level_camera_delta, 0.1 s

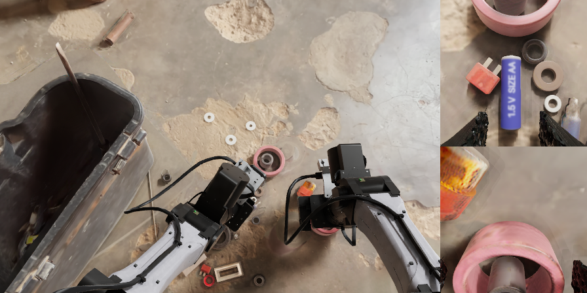R 228 852 124, 0 100 1, 100 0 5, 94. L 41 858 172, 35 85 39, 75 -1 -66, 40. Camera 877, 0 95 32, 100 0 0

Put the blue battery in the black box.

R500500500 L500500500500500501465
